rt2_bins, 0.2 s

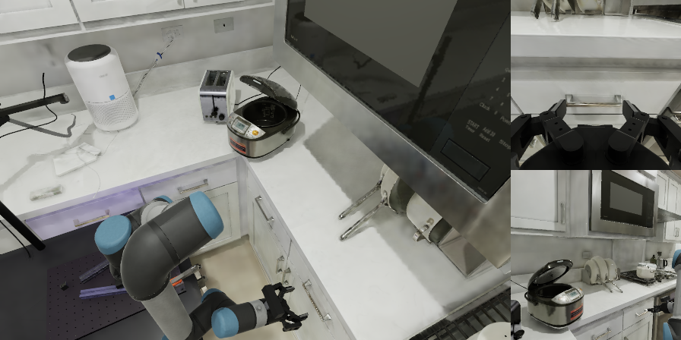R 486 -385 -80, 90 -2 -43, -3 -100 0, 85. Camera 204 -655 927, 29 63 -72, 91 -42 0

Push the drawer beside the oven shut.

0 108 129 149 128 128 128 0
